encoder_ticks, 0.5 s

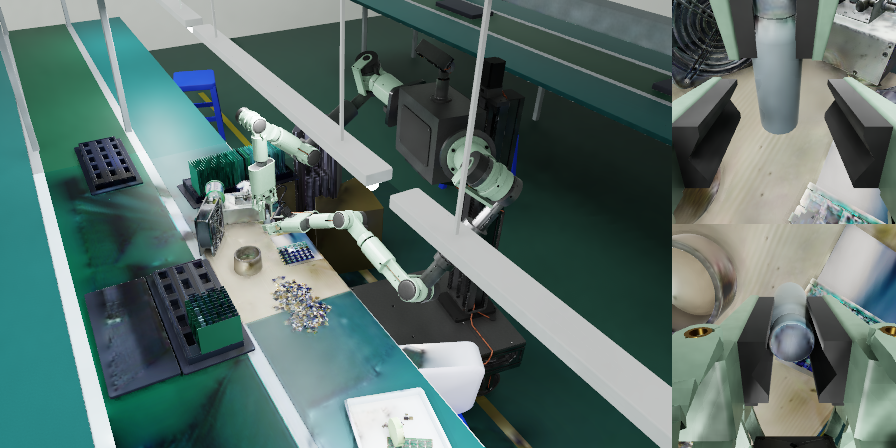R joints 160 -101 -80 -65 -4 131 76, 510 -140 165, -1 0 -100, -85 -53 0, 16. L joints 52 97 -38 -88 -7 43 -26, 496 -124 132, 48 -77 -42, -85 -53 1, 44. Camera 867 1535 1282, -28 -78 -56, -94 34 0
3867,900,1135,1303,2007,3544,2910,16,2644,3147,1620,1044,1965,2534,1751,44

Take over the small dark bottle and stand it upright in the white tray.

3867,900,1135,1303,2007,3544,2910,0,2634,3158,1622,1073,1968,2522,1749,46
